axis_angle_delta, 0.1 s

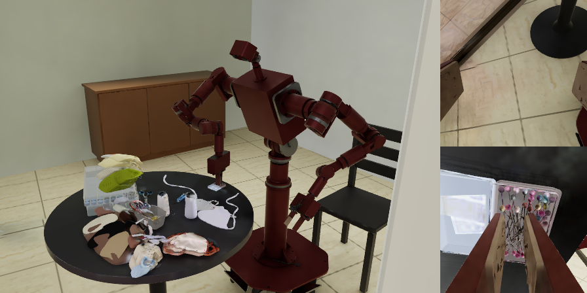R 390 9 25, 0 0 -100, -89 -45 0, 10. L 267 406 -54, 68 0 -73, -25 -94 -23, 74. Base. Camera 1311 1505 850, -50 -80 -34, -85 53 0

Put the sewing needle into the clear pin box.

right position: 0.0 0.0 -0.1; gripper: 1.5
left position: 0.0 0.0 0.0
base: 0.0 0.0 0.0
